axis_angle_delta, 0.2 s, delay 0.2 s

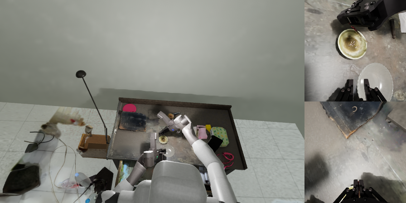R 536 22 54, 9 51 -86, 80 -55 -24, 2. L 411 -6 24, 54 -42 -73, -9 -89 44, 21. Camera -65 78 1203, 62 2 -78, 7 -100 3

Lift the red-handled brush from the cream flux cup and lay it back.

right position: -0.4 0.3 -0.1; rotation: 0.59 0.78 0.21 0.7; gripper: 0.0
left position: 0.0 0.0 -0.1; rotation: 0.94 0.24 0.25 0.3; gripper: 2.2
